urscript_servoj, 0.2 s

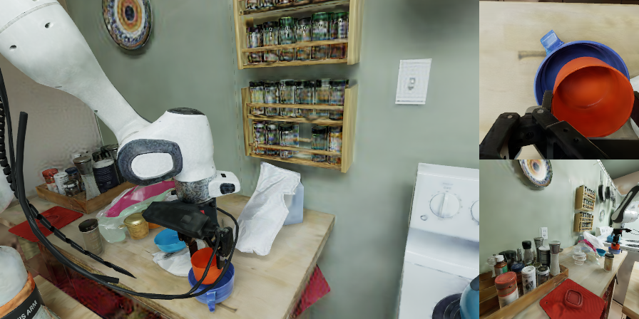R joints -44 -7 7 -158 3 152 -40, 307 -236 87, 0 0 -100, -1 100 0, 73. Camera -82 -608 527, 78 52 -35, 53 -84 -8
servoj([-0.7689, -0.1184, 0.1283, -2.7663, 0.0476, 2.6539, -0.7065])
rq_move(43)

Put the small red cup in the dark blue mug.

servoj([-0.7744, -0.0389, 0.1276, -2.7523, 0.0275, 2.7180, -0.6936])
rq_move(160)
